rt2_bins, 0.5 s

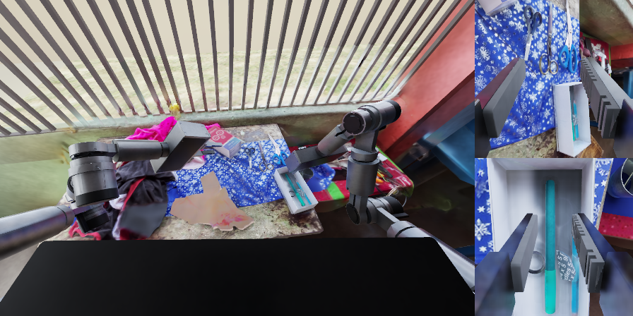R 489 -231 96, 25 6 -97, 27 -96 1, 22. L 496 72 222, 55 -58 -60, 11 -66 74, 36. Base. Head 0 52. Camera 145 0 611, 62 0 -78, -1 -100 0

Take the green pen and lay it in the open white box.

0 130 128 134 129 126 128 194 128 128 128 128 128 128 156 128 128 128 128 128
